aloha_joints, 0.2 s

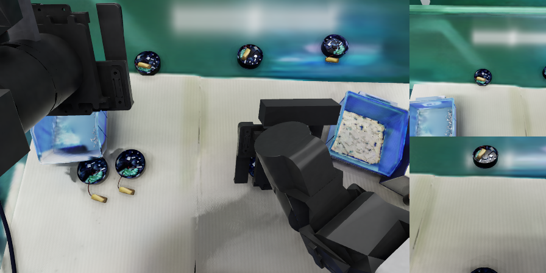R joints 37 81 39 -4 22 27, 296 -34 57, 73 9 -67, 5 -100 -7, 72. L joints 1 73 71 -40 -1 0, 340 207 227, 75 2 -67, 3 -100 0, 74. Camera 156 68 537, 35 0 -94, 0 -100 0
[0.015, 1.265, 1.239, -0.700, -0.009, -0.006, 1.00, 0.645, 1.410, 0.677, -0.076, 0.378, 0.466, 0.97]

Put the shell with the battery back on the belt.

[0.015, 1.265, 1.239, -0.700, -0.009, -0.006, 1.00, 0.642, 1.497, 0.666, -0.046, 0.369, 0.445, 0.99]
